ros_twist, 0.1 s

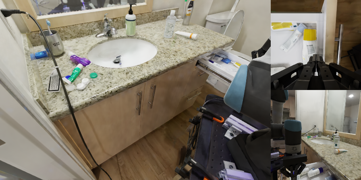R 484 -282 -41, 0 0 -100, -84 -54 0, 1. Camera -130 425 377, 70 -3 -71, -1 -100 3

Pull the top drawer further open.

twist: {linear: {x: 0.003, y: 0.004, z: -0.003}, angular: {x: 0.00, y: 0.00, z: 0.00}}
gripper: {position: 0.000}
